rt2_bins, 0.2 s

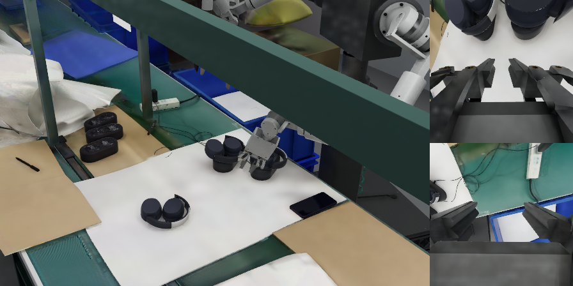R 413 -475 304, 5 1 -100, -2 -100 -1, 74. L 449 160 120, 14 -48 -87, -80 46 -38, 25. Camera 1079 1700 1188, -27 -82 -50, -95 31 0

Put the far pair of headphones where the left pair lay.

0 128 128 128 128 128 128 0 153 145 126 132 113 122 164
